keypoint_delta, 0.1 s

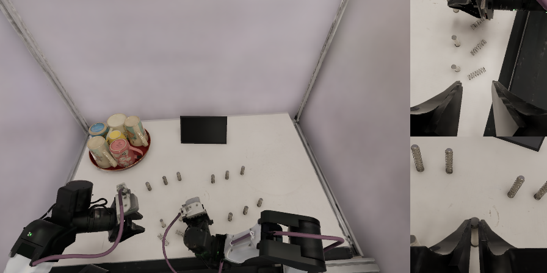R -55 764 339, -21 12 97, 96 -18 23, 10. L -209 637 229, 79 55 27, 33 -1 -94, 36. Camera 859, -2 75 66, 100 3 0

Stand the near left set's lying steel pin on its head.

R496505498525477508507487500 L500500500501500496499500504
